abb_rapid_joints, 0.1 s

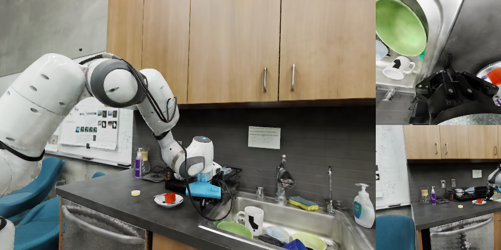R joints -59 33 35 -115 -2 160 -45, 630 -264 147, 38 10 -92, -26 97 0, 11. Camera -168 -538 505, 91 41 1, 41 -91 3
MoveAbsJ [-59.1,32.7,34.6,-114.8,-2.5,159.8,-45.4], vmax, fine, tool0;
g_MoveTo 11.5;

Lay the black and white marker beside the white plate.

MoveAbsJ [-63.8,22.8,41.4,-124.5,2.9,161.1,-44.5], vmax, fine, tool0;
g_MoveTo 0.2;
